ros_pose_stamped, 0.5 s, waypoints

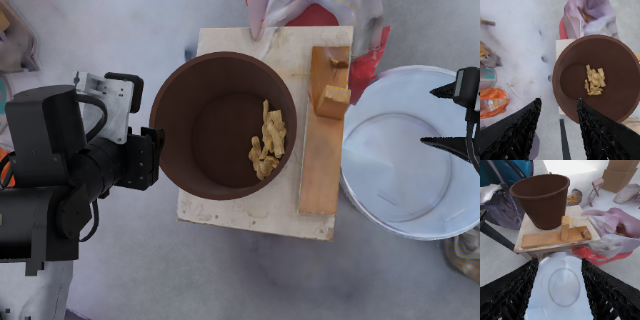R 429 -153 589, 15 85 -51, 97 -22 -9, 65. L 398 229 653, 44 -12 -89, -16 -99 6, 54. Camera 299 -6 1300, 10 16 -98, 2 -99 -16
right_pose: {position: {x: 0.4293, y: -0.1525, z: 0.5885}, orientation: {x: -0.693, y: -0.526, z: -0.361, w: 0.336}}
right_gripper: {position: 0.0646}
left_pose: {position: {x: 0.3977, y: 0.2287, z: 0.6533}, orientation: {x: 0.969, y: -0.071, z: 0.230, w: 0.046}}
left_gripper: {position: 0.0543}

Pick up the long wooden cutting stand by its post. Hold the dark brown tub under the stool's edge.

right_pose: {position: {x: 0.4293, y: -0.1525, z: 0.5885}, orientation: {x: -0.693, y: -0.525, z: -0.362, w: 0.337}}
right_gripper: {position: 0.0657}
left_pose: {position: {x: 0.3954, y: 0.2349, z: 0.6608}, orientation: {x: 0.969, y: -0.077, z: 0.229, w: 0.044}}
left_gripper: {position: 0.0550}
